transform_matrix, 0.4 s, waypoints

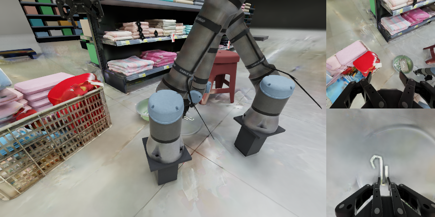R 396 -38 15, 0 -1 -100, -50 87 0, 25. L 381 471 607, 49 -1 -87, 0 -100 2, 87. Camera -355 377 632, 80 -27 -54, -31 -95 0
right matrix: -0.865 -0.501 -0.002 0.396 -0.501 0.865 -0.005 -0.038 0.004 -0.004 -1.000 0.015; gripper: 0.025
left matrix: 0.872 0.000 0.489 0.381 0.008 -1.000 -0.014 0.471 0.489 0.016 -0.872 0.607; gripper: 0.087

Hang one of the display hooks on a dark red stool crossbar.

right matrix: -0.865 -0.501 -0.003 0.396 -0.501 0.865 -0.005 -0.039 0.005 -0.002 -1.000 0.033; gripper: 0.000
